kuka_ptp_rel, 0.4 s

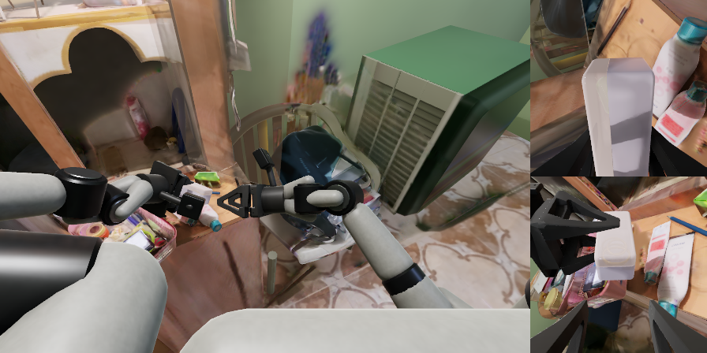R joints 5 13 -29 -119 45 56 -17, 430 148 120, 18 95 -27, 62 -32 -71, 49. L joints 18 118 4 -140 -4 4 -4, 466 249 120, 61 -34 -72, -62 36 -70, 37. Torso joints 635. Base. Camera 66 61 578, 69 1 -72, 0 -100 -1

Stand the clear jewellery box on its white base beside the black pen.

R: PTP_REL {A1 -0.11, A2 -0.36, A3 -0.27, A4 0.56, A5 -0.33, A6 -0.29, A7 0.00}
R: GRIP(49.1)
L: PTP_REL {A1 0.71, A2 -0.41, A3 0.51, A4 -0.22, A5 -0.74, A6 0.03, A7 0.61}
L: GRIP(25.9)
